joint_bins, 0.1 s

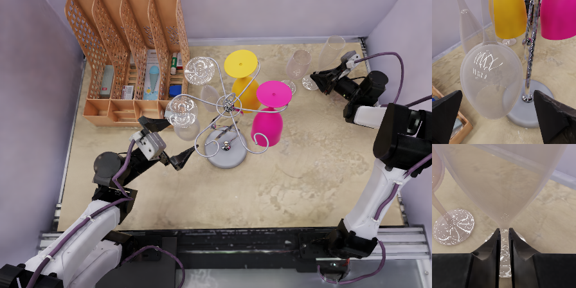R joints -16 139 78 51 -55 -8, 573 -329 50, 77 63 -11, 63 -77 -2, 9. L joints -14 67 18 52 38 5, 299 122 204, 60 -80 3, -79 -60 -11, 89. Camera 74 32 801, 31 1 -95, -2 -100 -1

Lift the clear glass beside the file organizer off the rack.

128 128 128 128 128 128 0 127 131 130 128 128 128 255
